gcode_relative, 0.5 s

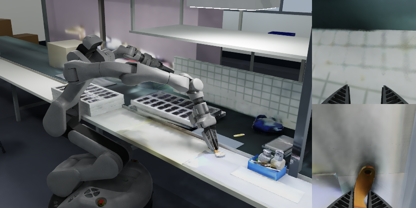R 742 -87 20, 44 -27 -86, 52 86 -1, 18. L 298 560 228, 67 58 -46, -72 67 -20, 43. Camera 974 -1606 810, -32 88 -34, 94 34 0

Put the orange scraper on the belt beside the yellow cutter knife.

T1 G91 G1 X-0.1 Y0.1 Z46.6 A-0.2 B-0.2 C0.0 S12.6
T2 G91 G1 X0.0 Y0.0 Z0.0 A0.0 B0.0 C0.0 S43.2
